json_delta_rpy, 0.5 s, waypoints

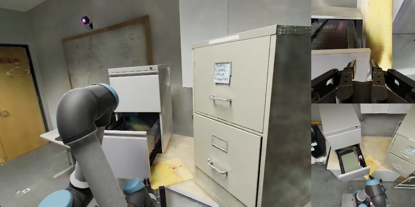R 403 -93 68, 75 64 -18, -14 -12 -98, 27. Camera -190 -596 690, 80 55 -23, 55 -83 -8

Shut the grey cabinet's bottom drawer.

{"arm": {"position": {"x": -12.3, "y": 27.8, "z": 30.0}, "rotation": {"roll": -3.4, "pitch": 3.8, "yaw": -0.2}}}
